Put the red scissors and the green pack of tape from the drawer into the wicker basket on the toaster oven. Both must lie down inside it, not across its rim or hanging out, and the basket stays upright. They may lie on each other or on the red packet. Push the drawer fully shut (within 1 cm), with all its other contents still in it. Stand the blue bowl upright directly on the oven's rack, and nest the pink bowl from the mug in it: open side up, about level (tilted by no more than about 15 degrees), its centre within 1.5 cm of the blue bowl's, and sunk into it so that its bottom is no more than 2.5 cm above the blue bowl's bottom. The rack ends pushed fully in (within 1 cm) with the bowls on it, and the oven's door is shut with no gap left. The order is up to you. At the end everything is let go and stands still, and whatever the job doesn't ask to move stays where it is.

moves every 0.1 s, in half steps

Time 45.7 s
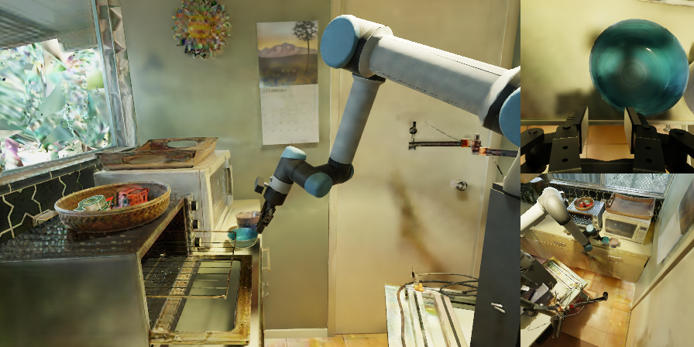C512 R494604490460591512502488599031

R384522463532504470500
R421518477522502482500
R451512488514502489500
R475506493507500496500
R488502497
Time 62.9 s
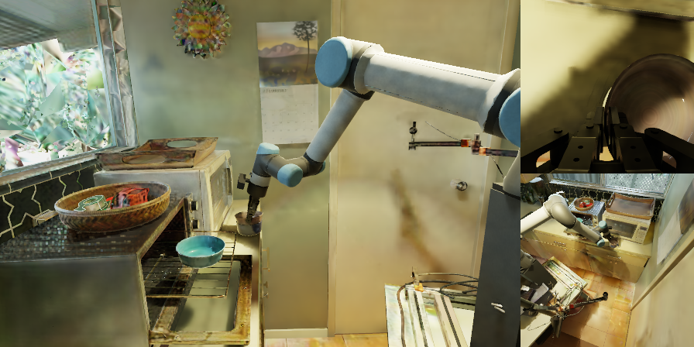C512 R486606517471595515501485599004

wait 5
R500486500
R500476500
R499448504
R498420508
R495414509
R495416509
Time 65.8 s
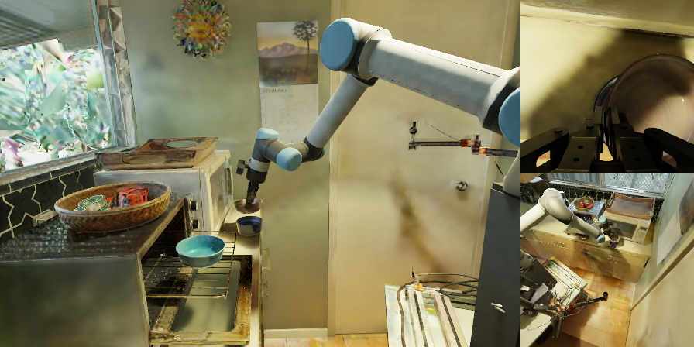C512 R486593519471595515501485599004

hold
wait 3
R498492485
R498482470
R495458432
R493432396
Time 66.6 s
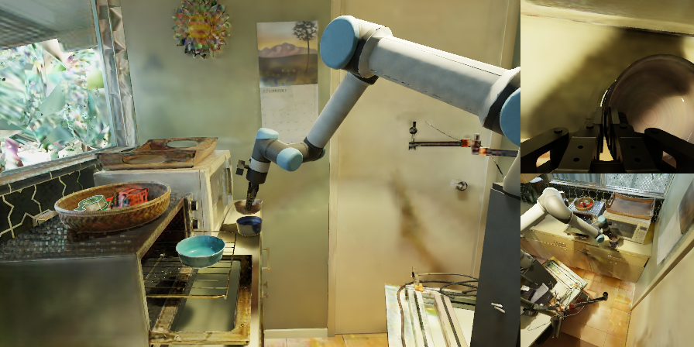C512 R486592515472595515501485599004

R492408360
R489390334
R488384317
R487382306
R483388297
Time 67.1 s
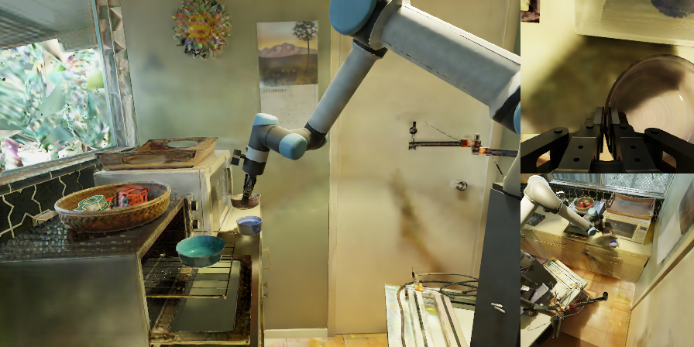C512 R484578491472595515501485599004

R480396292
R476410286501498504496
R473422281
R468440278500498506496
R465452275500498506496
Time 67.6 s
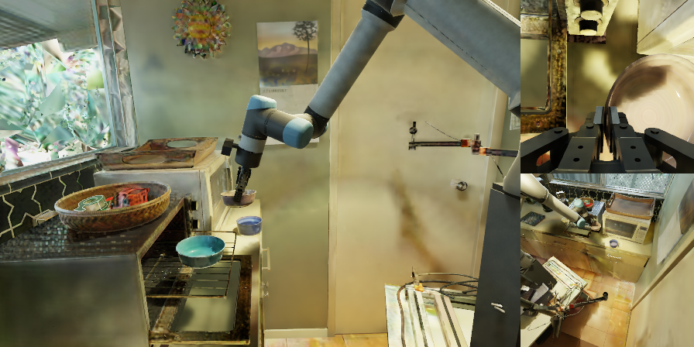C512 R481567462471595514500485599004

R459468273498496508496
R456480274498496508496
R454490274498496508496
R453496273498496508496
R453498279498496508496
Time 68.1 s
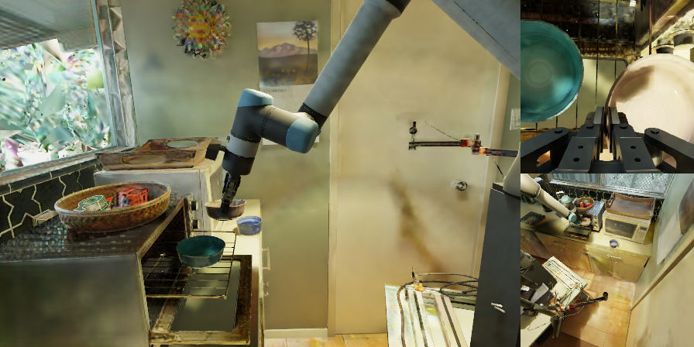C512 R474564425467593513499486599004

R455500286498496508496
R464502325498496508496
R473502360498498506496
R482502407
R489500445
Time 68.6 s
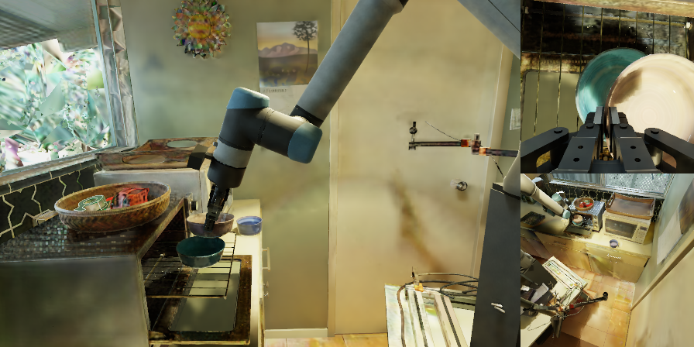C512 R469564401464592511498487599004

R493500469
R496498484
R498498493
R499498496
hold
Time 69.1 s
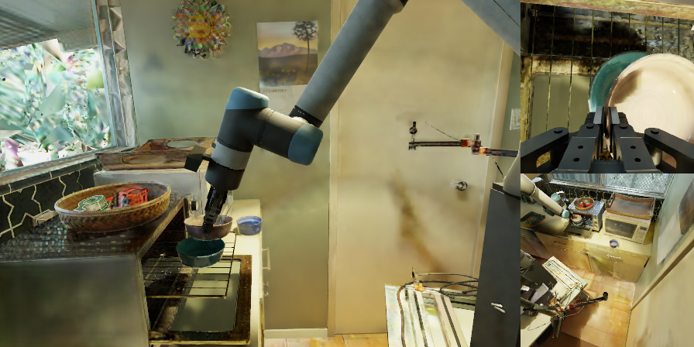C512 R468564398463592511498487599004

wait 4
R490512497
R481524492
R472544488
R467564484
R471566485
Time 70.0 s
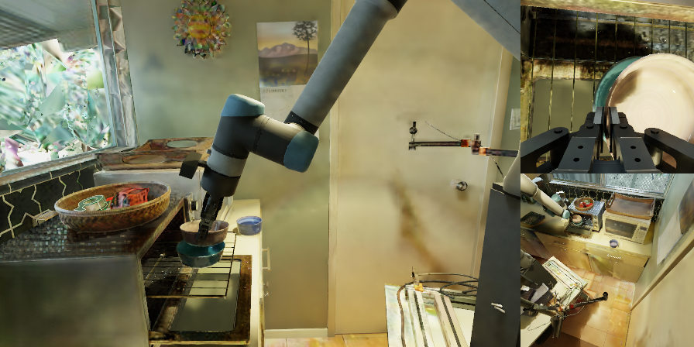C512 R466567397463592511498487599004

R478564489
R487548494
R492532498
R496520499502500501521
R498512499502500501521
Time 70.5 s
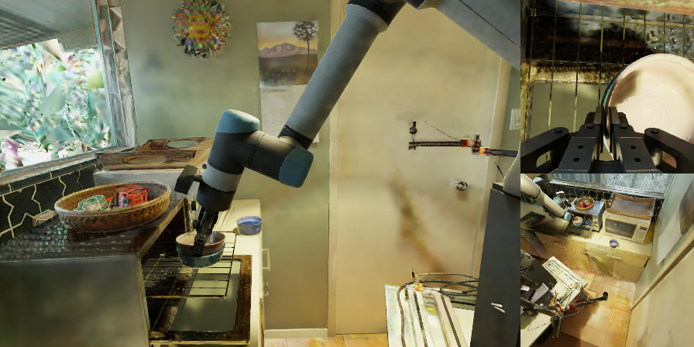C512 R463575396463592512498487599004

R500508500502500501521
R500506500500500500521
R500504500500500500514
hold
hold
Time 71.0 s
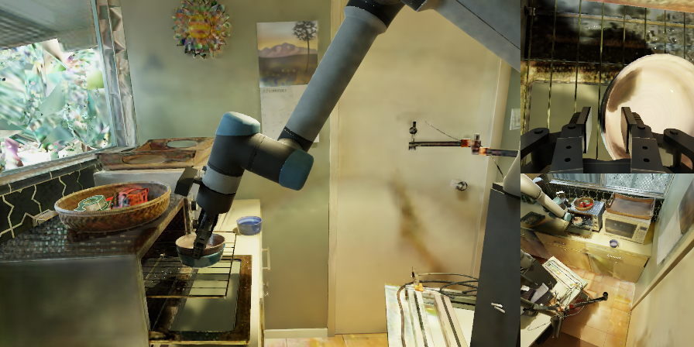C512 R463576396463592512498486599025

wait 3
R503480497
R504462495
R513434491499500504500
R522410490498500508500
R559430499493500529490
R591456508488500547490
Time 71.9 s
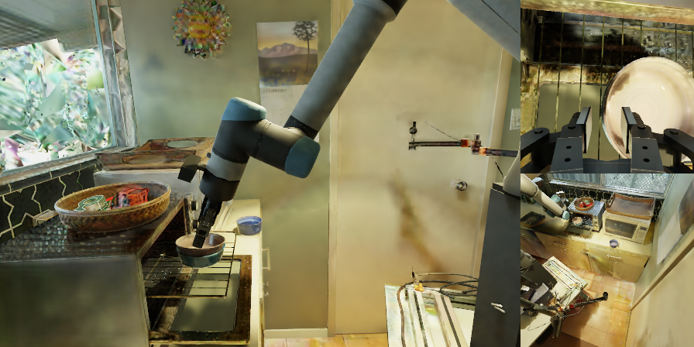C512 R466568394459591511499487599025

R620492523484500568480
R642518534481500584480
R634552542482498595482
R622580547483498599485
R590608550489498601491
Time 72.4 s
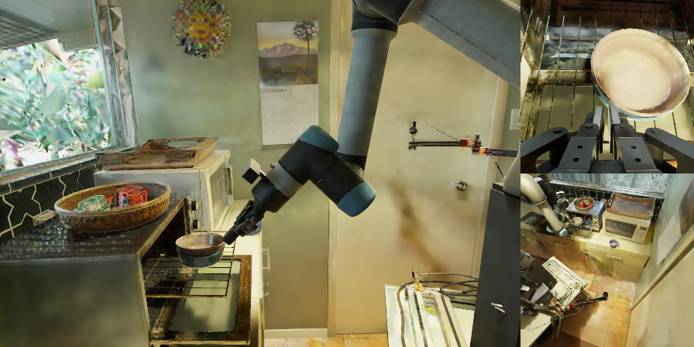C512 R481572399428569504502496600004

R564634552491498600494
R545628545495498586500
R531616536498498570500
R525584522500498548500
R517552513500500529500
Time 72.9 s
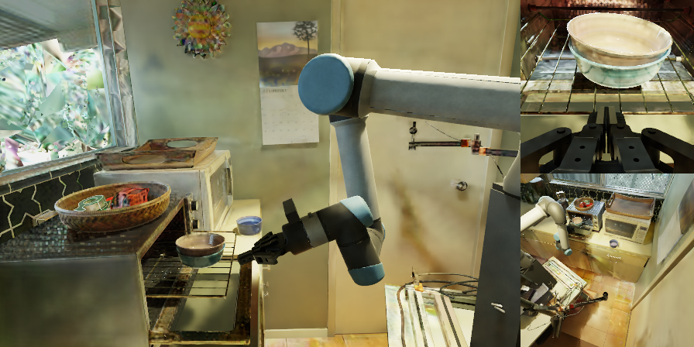C512 R486588405407536501501500600001

R510528507502500515499
R505514506500500506499
R503506505
R501502504
hold
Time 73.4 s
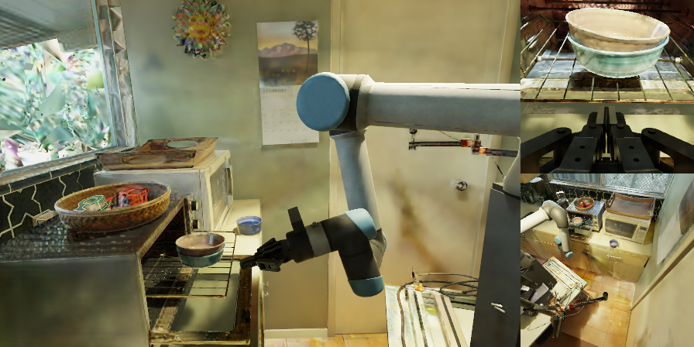C512 R487590406405531501501500600001

hold
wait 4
R494498500
R485498500
R475498499
R465496500
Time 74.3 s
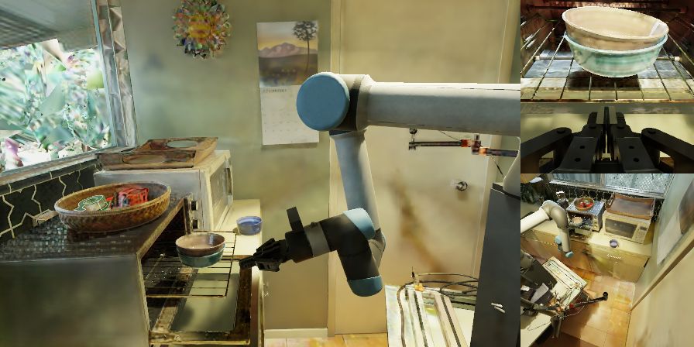C512 R486591406405532501501500600001

R463496499
R465494498
R465494498
R467494499
R455494497
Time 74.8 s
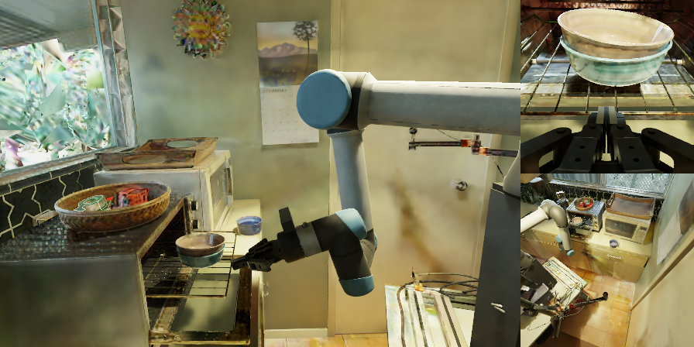C512 R482591406405532501501500600001

R444492498
R419490499
R398490499
R377488499
R360488500
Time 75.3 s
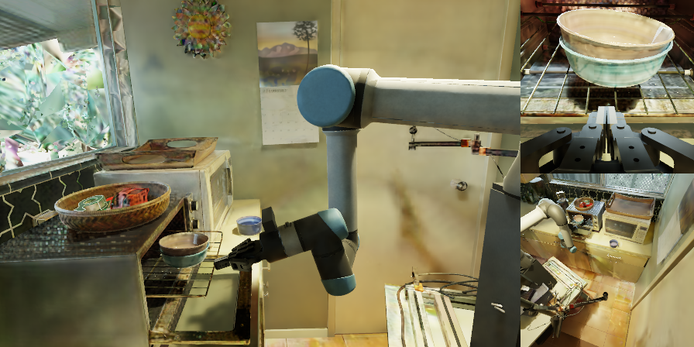C512 R472590406405532501501500600001

R354486500
R350486499
R363486499
R377488499
R405492497
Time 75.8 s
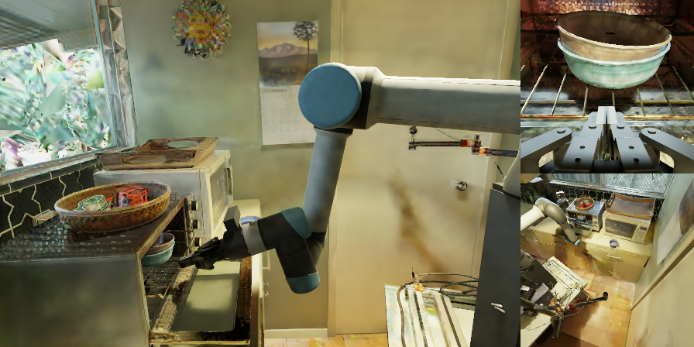C512 R449588407405532501501500600001

R426494497
R447496497
R461498497
R474500496
R485502495
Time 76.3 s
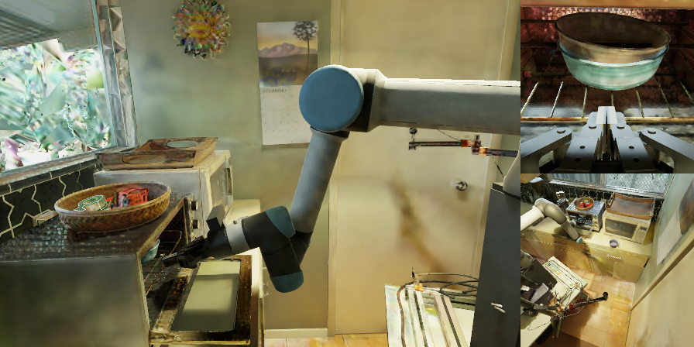C512 R441587407405532501501500600001

R491502495
R495502494
R497502495
R499502496
R499502496
R499502496
R499502496
R501502496
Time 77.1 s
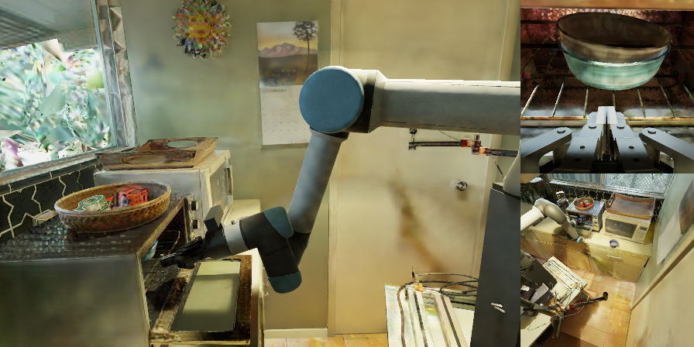C512 R440587407405531501501500600001

hold
hold
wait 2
R519500499
R537500496
R585502481499502502499
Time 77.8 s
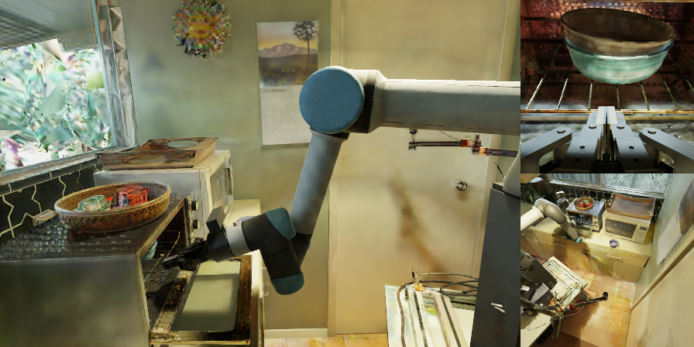C512 R442589406405532501501500600001

R626502469501504502499
R659506441501510502499
R679510417501516502499
R688514395501520502499
R690516379501524502499
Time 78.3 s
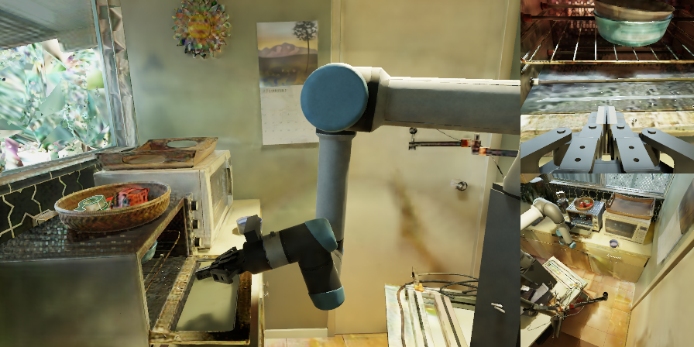C512 R465591396405531506507500600001

R693522371500524500499
R691528369500526500499
R677550375500524500499
R660572383500522500499
R610602410500516500499
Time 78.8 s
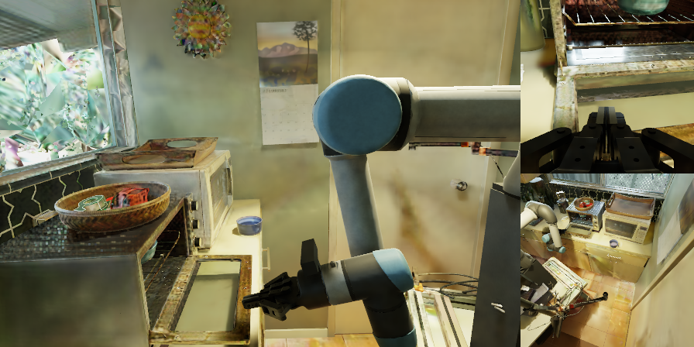C512 R492598376407532518519500598001

R566626434499510502499
R508614459499506502499
R465594477
R443562489
R434536497
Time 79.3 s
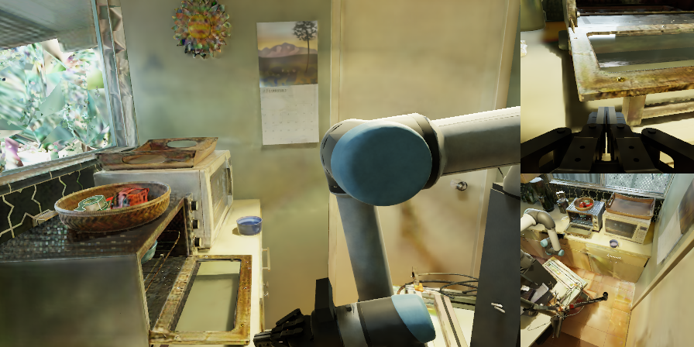C512 R494613370407531521522500598001

R448518501
R464508502
R479504502
R489502503
R495500503
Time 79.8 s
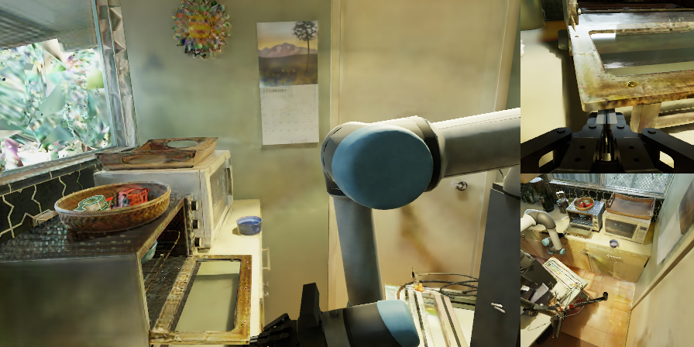C512 R488615370407531521522500598001

hold
hold
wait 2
R504490501
R504482501
R502468501
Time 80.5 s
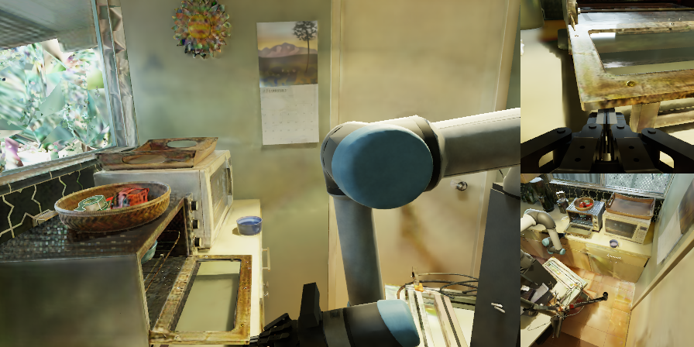C512 R489614370407531521522500598001

R499456502
R496434501
R491418502
R481394501
R470374502
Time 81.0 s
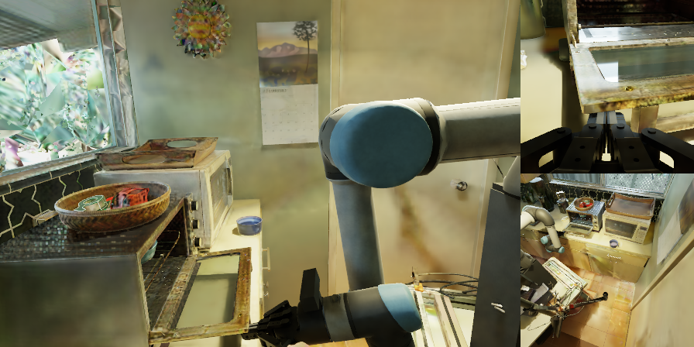C512 R489605370407532521522500597001

R456362501
R443354502
R427356501
R414360502
R399370501
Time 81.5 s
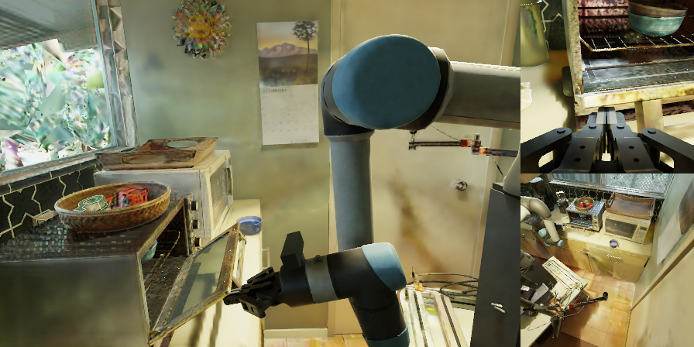C512 R481588370407531521522500597001

R387380502
R382396503
R380410502
R399430501
R416446500
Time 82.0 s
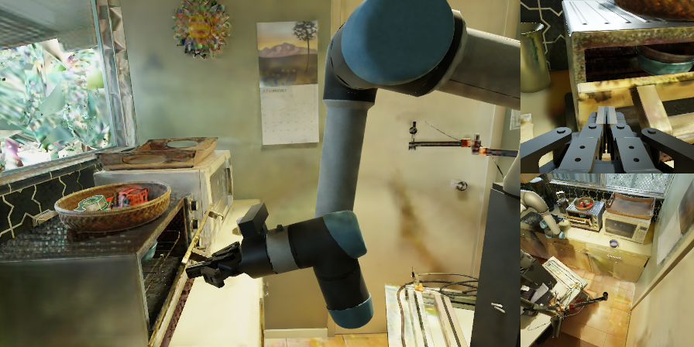C512 R464572370407532521522500597001

R444462500
R465474500
R479482500
R487486500
R492488500
